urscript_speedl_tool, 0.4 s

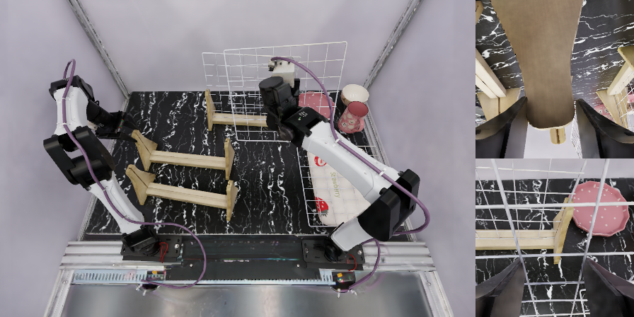R 129 544 538, 18 30 94, 98 -15 -14, 48. L -383 687 507, 32 94 10, 16 -15 98, 41. Camera 854, -1 86 51, 100 1 0

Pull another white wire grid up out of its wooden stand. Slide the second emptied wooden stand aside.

speedl(in_tool([-0.085, 0.088, 0.011, 0.00, -0.32, 0.00]), a=5) # right
rq_move(239) # right
speedl(in_tool([0.000, 0.000, 0.000, 0.00, 0.00, 0.00]), a=5) # left
rq_move(169) # left
